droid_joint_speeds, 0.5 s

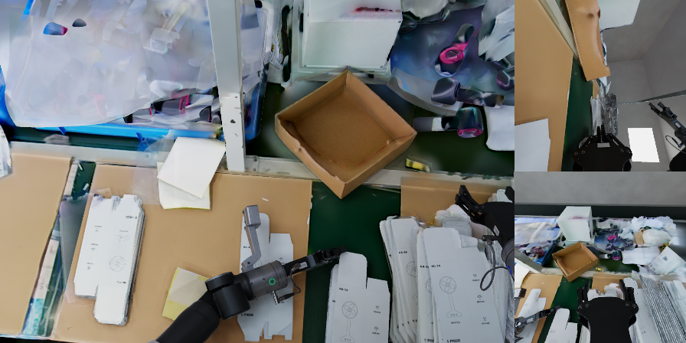R joints 8 60 -7 -132 96 47 -50, 465 -234 241, 80 13 -58, 15 -99 -1, 70. L joints 2 24 36 -85 -95 22 -17, 390 -33 -6, 53 -83 -15, 0 -18 98, 2. Camera 97 93 1052, 38 7 -92, 18 -98 0

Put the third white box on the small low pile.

[0.00, 0.00, 0.00, 0.00, 0.00, 0.00, 0.00, 0.00, 0.02, -0.03, -0.05, -0.01, 0.03, 0.03, 0.01, 1.00]
